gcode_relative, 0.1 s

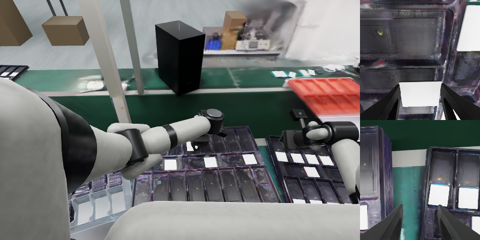R 491 -373 90, 52 1 -85, 1 -100 -1, 41. L 505 -16 41, -1 10 -100, -100 -10 0, 46. Base. Camera 62 56 656, 69 -1 -73, 1 -100 2

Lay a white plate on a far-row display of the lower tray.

T1 G91 G1 X0.0 Y0.0 Z0.0 A0.0 B0.0 C0.0 S41.9
T2 G91 G1 X1.7 Y1.7 Z-3.3 A0.0 B0.0 C0.0 S44.0
